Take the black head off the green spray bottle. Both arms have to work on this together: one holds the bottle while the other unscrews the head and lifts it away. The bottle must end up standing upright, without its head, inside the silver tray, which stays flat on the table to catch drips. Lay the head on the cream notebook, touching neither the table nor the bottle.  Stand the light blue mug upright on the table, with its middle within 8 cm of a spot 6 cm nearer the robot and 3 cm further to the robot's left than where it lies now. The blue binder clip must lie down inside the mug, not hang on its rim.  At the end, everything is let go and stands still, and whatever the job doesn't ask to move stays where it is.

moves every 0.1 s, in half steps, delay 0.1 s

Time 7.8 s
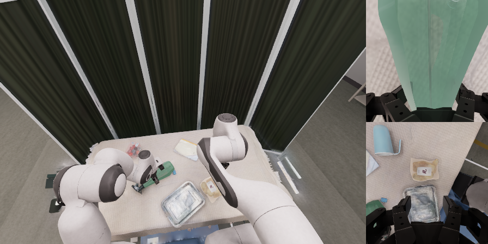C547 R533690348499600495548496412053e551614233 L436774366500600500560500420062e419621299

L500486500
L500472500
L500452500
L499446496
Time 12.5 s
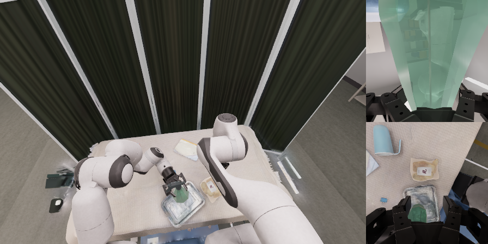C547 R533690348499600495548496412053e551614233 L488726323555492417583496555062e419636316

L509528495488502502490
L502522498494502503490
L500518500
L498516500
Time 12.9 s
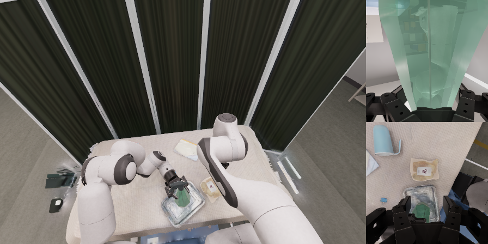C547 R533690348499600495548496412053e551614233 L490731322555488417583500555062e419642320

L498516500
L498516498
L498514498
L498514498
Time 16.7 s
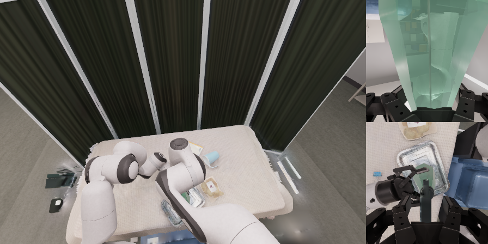C547 R487702327498600494528495404053e549616230 L490736322554488417584501554062e420645322

R498516500
R498518500
R498510500
R498506500502500502460
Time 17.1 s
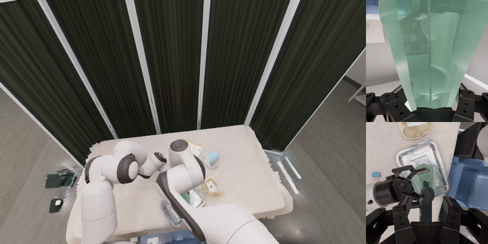C547 R487704327498600494528495404053e549616230 L490736322554488417584501554062e420645322

R500504500502500502460
R502504498500500500460
R502502498500500500460
R500500500500500500470
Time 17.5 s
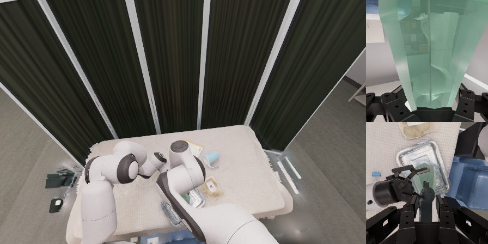C547 R487705327498600495528495404020e549616230 L490736322554488417584501554062e420645322

R500500500500500500479
R500500500500500500482
R500500500500500500483
R500500500500480502483
R500500500502460502490
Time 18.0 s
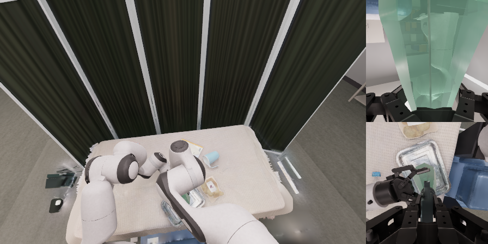C547 R487705327498600494534496406017e550615231 L490736322554488417584501554062e420645322

R500500500501436504490
R500500500501420504490
R500500502501412506490
R500500502503408506490
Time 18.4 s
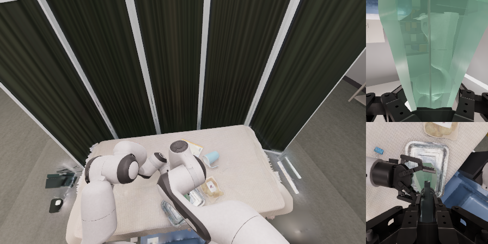C547 R487705327498600494579498439017e554615233 L490736322554488417584501554062e420645322

R502502502503416506490
R502502502501424504490
R502500502501442504490
R502498502500458502490
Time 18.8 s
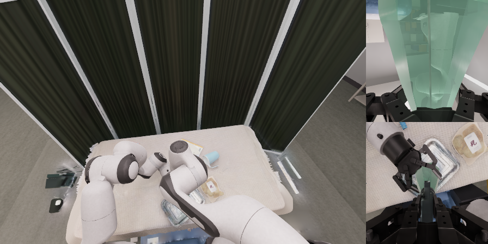C547 R487704327498600495600502491017e559614237 L490736322554488417584501554062e420645322

R502498502502462502490
R502498502502462502490
R504496502500466502490
R504494502500470502490
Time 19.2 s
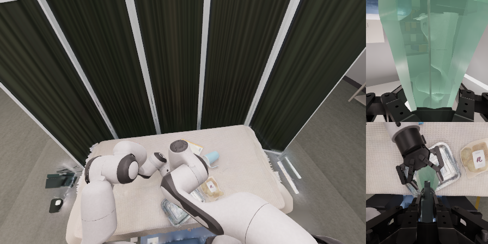C547 R486703327497600495598504519017e562614239 L490736322554488417584501555061e420645322

R504488502500482500490
R504486502
R504490502
hold
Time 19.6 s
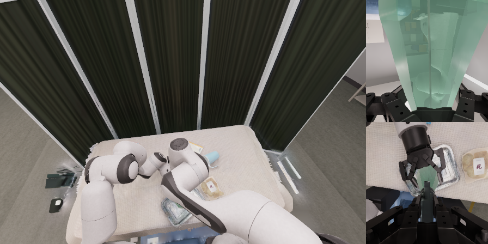C547 R487701327498600494596504527017e563614240 L490736322554488417584501555061e420645322

hold
hold
hold
hold
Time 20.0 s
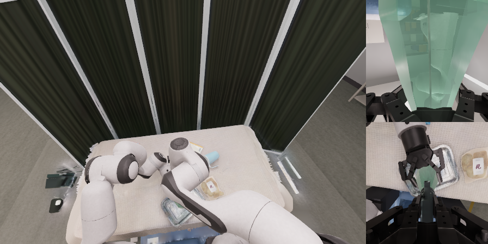C547 R487701327498600494596504527017e563614240 L490736322554488417584500555061e420645322

hold
R500490500
R500480502
R501464506500502500490
R502458512500504500490
R505462537500512498490
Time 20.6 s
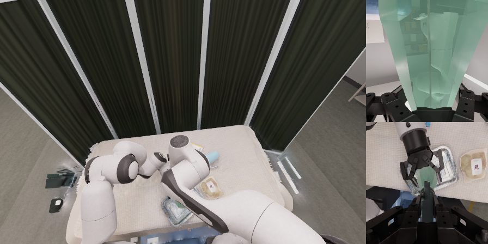C547 R487695329497600495597504525017e563614241 L490736322554488417584500555061e420645322

R509472556500518498490
R507490571498518498490
R505502573498520498490
R505504571500520498490
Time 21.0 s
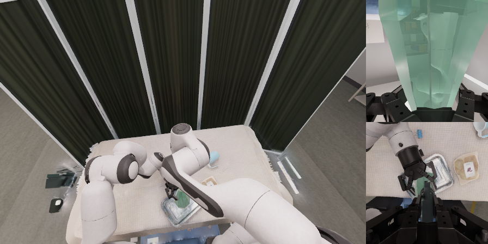C547 R489692342498600495599503511017e557611246 L490736322554488417584500555061e420645322

R506510567500520498490
R506514567500520498490
R505522569500520498490
R505528569500518498490
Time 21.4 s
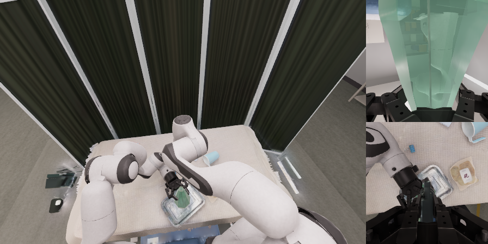C547 R490695356498600496600502496017e550608256 L490736322554488417584500555061e420645322

R506532563500518498490
R504536561500518498490
R501522538500510500490
R501522538500510500490 L500502500500500500524
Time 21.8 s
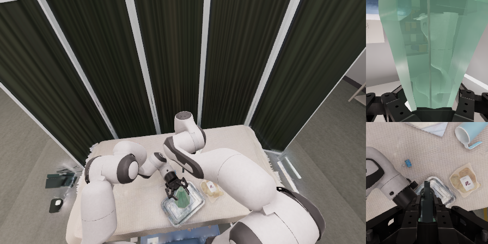C547 R492702368499600496599501485017e544607266 L490736322554488417584500555061e420645322

R504528545502516500490 L500502500500500500524
R504544561500518498490 L500502500500500500524
R503534543500510498490 L500498500498500498517
R499524540500510500490 L500492500498500498507
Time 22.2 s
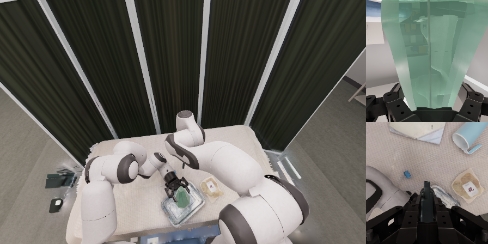C547 R493710377499600497597500475017e540608275 L489737322554488417584500555085e420645322

R504522545502516500490 L502494502
R506542561500518500490 L500496500
R500536544500510500490 L500496500
R497526538500510500490
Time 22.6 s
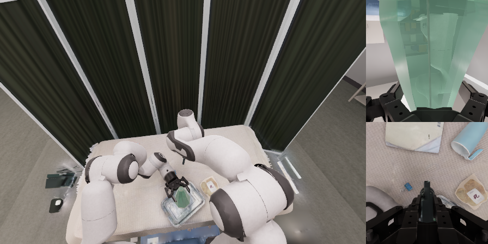C547 R494717387499600497594500465017e536609284 L489736323554488417584500555084e420645322

R503522543500514500490
R506542561500518500490
R502536545500512500490
R499528538500510500490 L495500505
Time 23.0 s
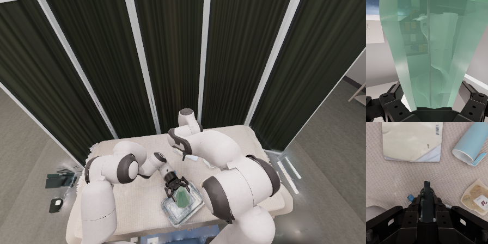C547 R495724396500600498590499456017e532612293 L489736323554488417584500555084e420645322

R501522542500514500490 L492502513
R504542561500518500490 L490502517
R502538545500512500490 L493504511
R499528538500510502490 L490506515
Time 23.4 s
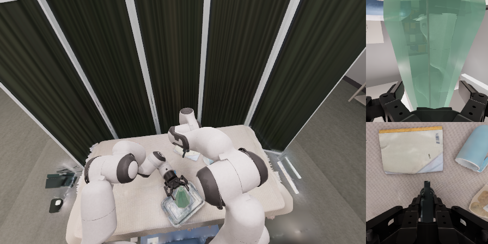C547 R496730405500600499585499447017e528617302 L488736325555488417583500555084e419646323

R501524542500514502490 L485506522
R504542561500516500490 L478506529
R503538543498510500490 L486504518
R497530538500510502490 L486506518
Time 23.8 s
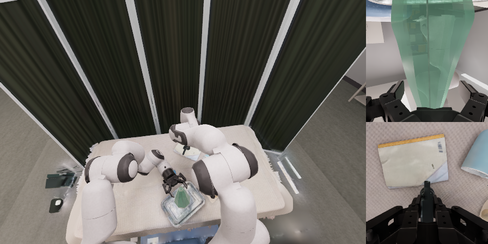C547 R497737415501600499580499439017e526623311 L485737330555488417583500555084e418648324

R501526542500516502490 L483506526
R507546559500518500490 L473506537
R503540541500510500490 L481504524
R499530536500510500490 L476504515
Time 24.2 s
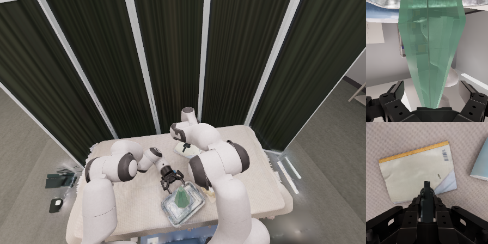C547 R498745424500600499573499432017e523630319 L481737335555488417583500555084e416650326

R501528540500514502490 L466502512502498500500
R503544555500516500490 L453502518
R504554547500512500490 L439496504500492500500
R498542532500508500490 L435492490502492502500
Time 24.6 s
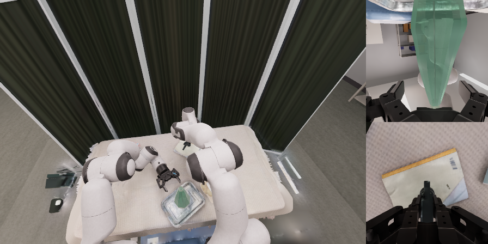C547 R499753432501600500566499425017e521637326 L472737338557488419582500558084e412650325

R499530524500508502490 L436490482502490502500
R502530518500506502490 L436488482504490501500
R501528510 L438492478502490500500
R496524503 L435490474500490500500
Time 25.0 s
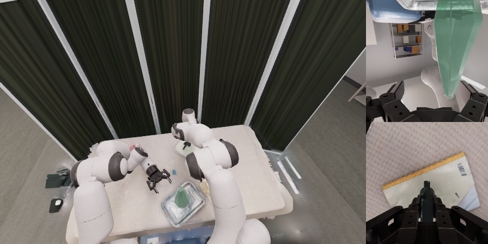C547 R500758436501600500563499423017e520643330 L459735334564490424577500564084e407644321

R496516501 L454490482500492500500
R498514502 L454492484502492500500
R498512502 L448492481502492500500
R498510502 L431490475500490500500
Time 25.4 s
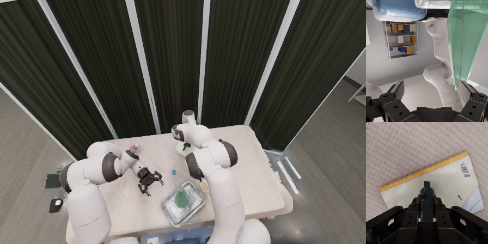C547 R499761435501600500563499423017e520645331 L448733330569490428572500569084e402640317

R498510502 L448490481500492500500
R498508502500502502539 L456492484500492498500
R498508502500502502539 L460492483500494498500
R498506502500500502539 L446492481500492498500
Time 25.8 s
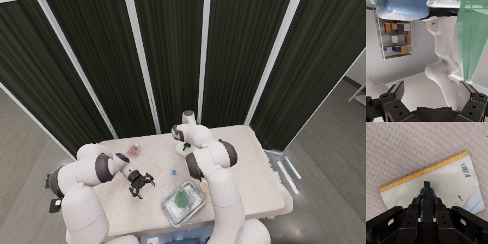C547 R499762436501600500563500422026e520645331 L438731327573489433567500574084e398637313

R498504502500500502530 L451492486500492500500
R498502502500500502521 L477496491
R498502500498500500512 L487498492
L483498492500500498500
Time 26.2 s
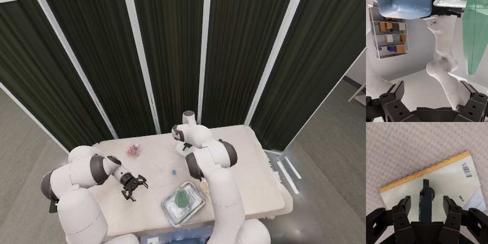C547 R499762436500600500563500422056e520645332 L431730325576489436565500576084e395636311

L477496493500496498500
L478496495
L487498494
L489498495500500500500
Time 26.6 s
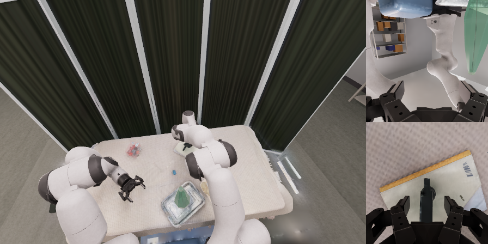C547 R499762436500600499563499423056e520646332 L427729324577488438563500578084e393636310

R502500500 L487498494
L485498494500498500500
L490498497
hold
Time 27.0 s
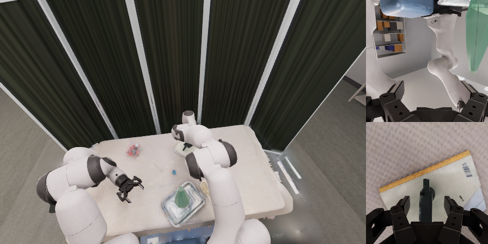C547 R499762436500600499563499423056e520646332 L425728323578488439562500579084e393635310

hold
hold
R500488500
R500474500
R499452496
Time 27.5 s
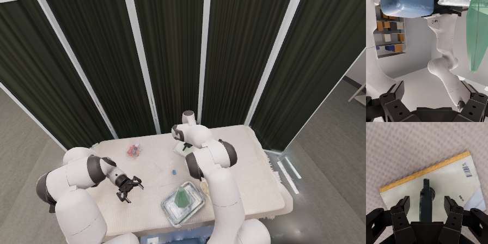C547 R499760436500600499563499423056e520644331 L425728323578488439562500579084e393635310

R497440494
R487448474500504500500
R481462459500508500500
R471486440500508500490
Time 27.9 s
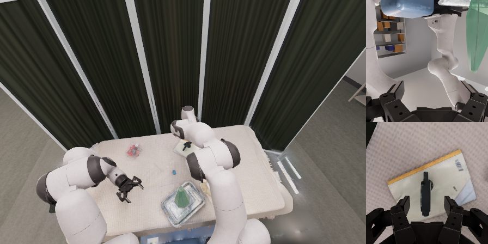C547 R497749432500600499561499421056e521638326 L425728323578488438562500578084e393635310

R470498438502508500490
R475506442502508500493
R475508444502508500500
R473508442502508500500
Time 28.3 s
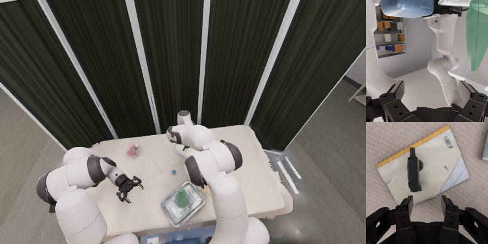C547 R490750420500600499556499417046e519631319 L425728323578488438562500578084e393635310

R468508435502510500500
R481506459
R483506462500504500500
R479508455500508500500
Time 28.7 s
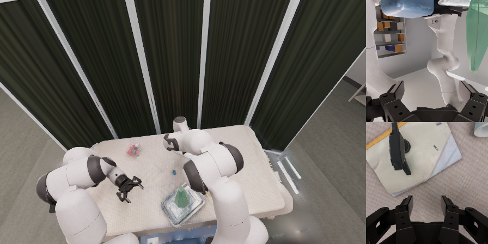C547 R485751410500600500552500414046e518627313 L425728323578488438562500578084e393635310

R466510433500510500500
R473504456
R483504462502506500500
R481508455500508500500
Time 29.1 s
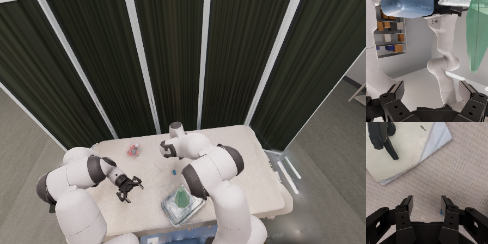C547 R480753400500600499547500412046e517624309 L425728323578488438562500578084e393635310

R466512431500508500500
R475506457
R484508466502506500500
R483516458502508500500
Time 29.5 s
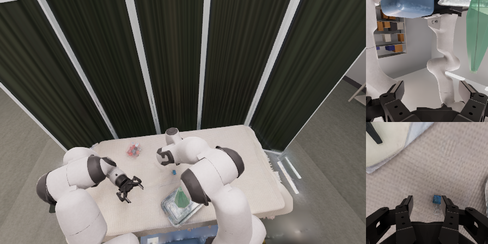C547 R475755390500600499542499409046e516622305 L425728323578488438562500578084e393635310

R469520440502508500500
R472528450
R489530474500504500500
R496532485
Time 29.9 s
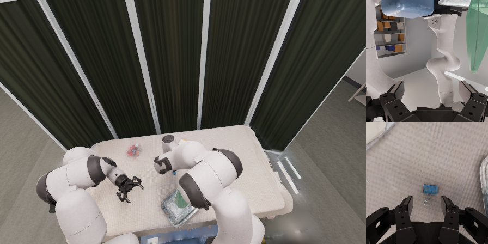C547 R470760381501600500539499408046e514622303 L425728323578488438562500578084e393635310

R490524485500504500500
R491518489
R497516496
R500520500
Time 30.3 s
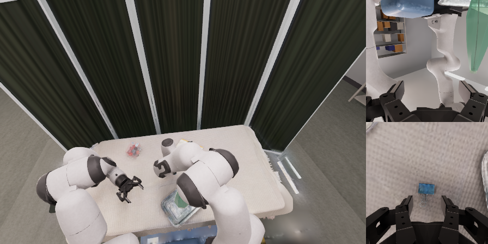C547 R469764378501600499537499407046e512623305 L425728323578488438562500578084e393635310

R498518500
R498514500
R498512500
R498516500
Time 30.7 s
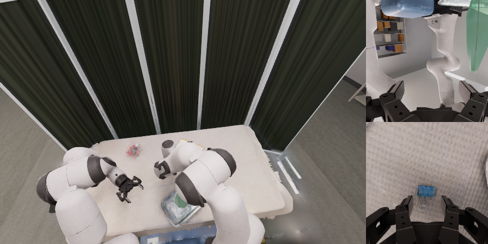C547 R469768378501600500537499407046e511625306 L425728323578488438562500578084e393635310

R496510499
R496504499
hold
hold
